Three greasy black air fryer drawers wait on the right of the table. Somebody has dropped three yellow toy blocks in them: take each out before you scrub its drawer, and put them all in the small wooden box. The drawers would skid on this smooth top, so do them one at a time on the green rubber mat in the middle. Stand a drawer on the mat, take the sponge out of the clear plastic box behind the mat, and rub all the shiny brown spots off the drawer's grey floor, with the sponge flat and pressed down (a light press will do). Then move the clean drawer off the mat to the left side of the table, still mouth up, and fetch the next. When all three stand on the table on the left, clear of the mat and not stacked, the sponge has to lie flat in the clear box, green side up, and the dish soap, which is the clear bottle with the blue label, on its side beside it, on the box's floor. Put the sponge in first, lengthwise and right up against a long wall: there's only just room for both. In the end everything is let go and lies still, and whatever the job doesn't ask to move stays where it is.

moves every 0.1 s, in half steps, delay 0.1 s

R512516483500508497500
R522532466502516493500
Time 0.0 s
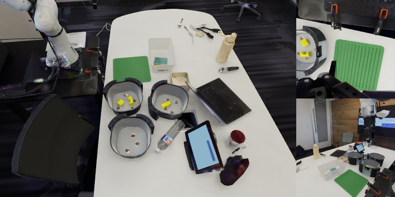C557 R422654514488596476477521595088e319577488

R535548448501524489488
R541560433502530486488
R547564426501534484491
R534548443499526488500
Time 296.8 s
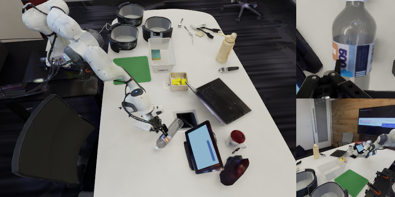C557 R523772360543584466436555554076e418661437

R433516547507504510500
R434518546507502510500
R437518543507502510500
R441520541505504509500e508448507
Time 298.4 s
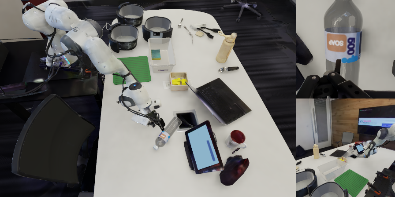C557 R519768368539586468432550554076e420647438

R515486496503506500505
R515488493502506499500
R515490493
R515492493
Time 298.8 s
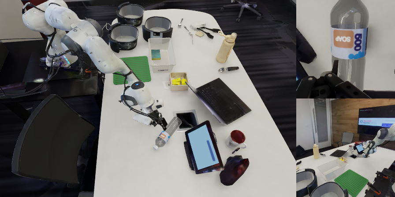C557 R521766367538587469433549555082e420647438

R511496494
R506498495
R503498498
hold
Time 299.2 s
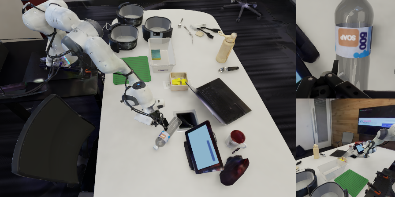C557 R523765367538587469433549555082e420648439

hold
hold
R503506488
R506516478500500500500
R508524468
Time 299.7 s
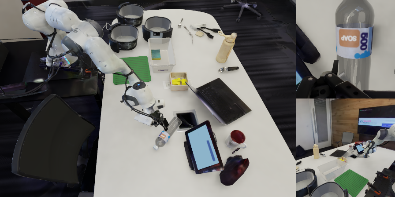C557 R523765366538587468434549556082e420649438

R511528461500496500500
R511532456499492498500
R512530453499492498500
R509532460498492497500
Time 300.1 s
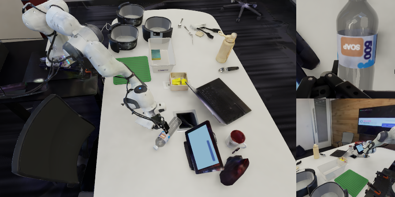C557 R524769362537588470433548556082e418657438

R507530470498494497500
R502528483496494498500
R500526493496494498500
R500516497
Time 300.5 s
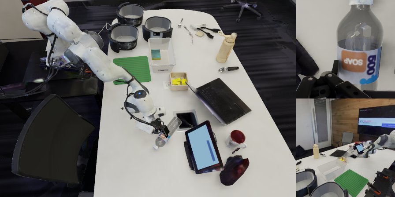C557 R524773359538587470433549556082e417665438

R502508499
R500506500
R500506500
R495504504
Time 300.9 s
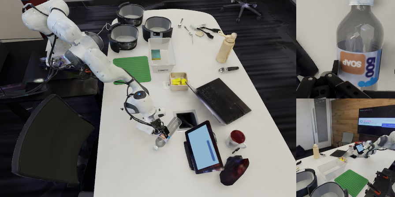C557 R524774358539587469433549555082e417667438

R492502509
R484500515
R476496518
R466492524
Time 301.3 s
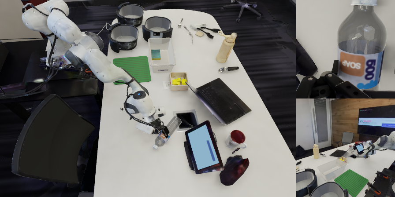C557 R524775359540586469433551554082e417666438

R457486526
R449482529
R445478530
R442478532501504504500
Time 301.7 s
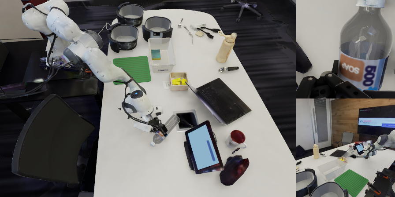C557 R521776362541586469432551552082e417662437

R440478534501504504500
R441480535501504504500
R444480536
R449480532
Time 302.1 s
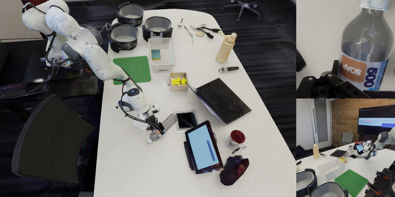C557 R517776365541586469432551553082e417655436

R452480527
R460480521
R467480516
R469468516
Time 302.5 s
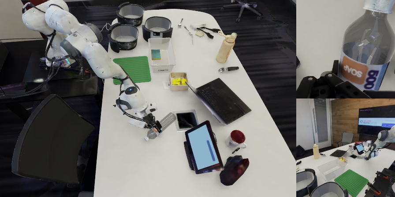C557 R513776368540586469432551553082e418651436

R468454517
R487448515
R501446512
R510450510
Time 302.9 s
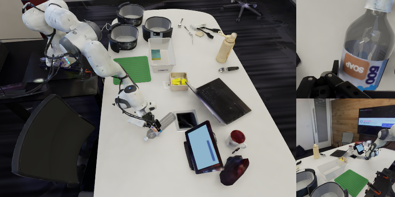C557 R513773369541586469432551553082e418648437

R503464508
R502474506502502506500
R501480502502502506500
R506480501
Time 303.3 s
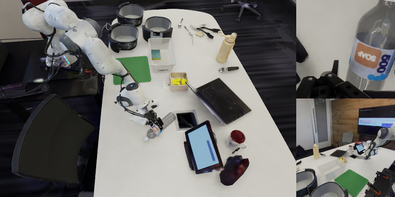C557 R516770370541586469432551553082e419646438

R509480498
R512480499
R513482497
R510484497
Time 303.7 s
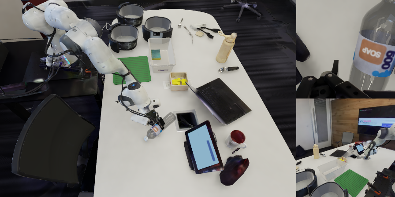C557 R518768369540587470432550553082e419646438

R508488497
R503492498
R499494498
R497496500
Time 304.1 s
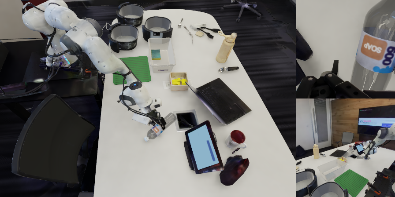C557 R519767369540587470432550553082e419646438

R497496500
R497496500
R499496498
R498496497
R498496497
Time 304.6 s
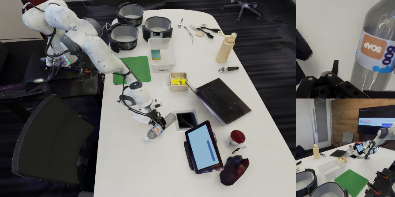C557 R519767369539587470431549553082e419646438

R496496498
R496496498
R496496498
R496496498
